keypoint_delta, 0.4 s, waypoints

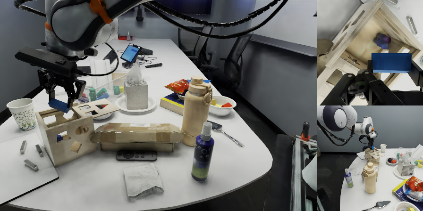R -307 264 547, -26 97 5, -96 -26 14, 58. Camera 450, 1 44 90, 100 -3 0

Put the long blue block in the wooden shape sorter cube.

R479572505457489503534508489
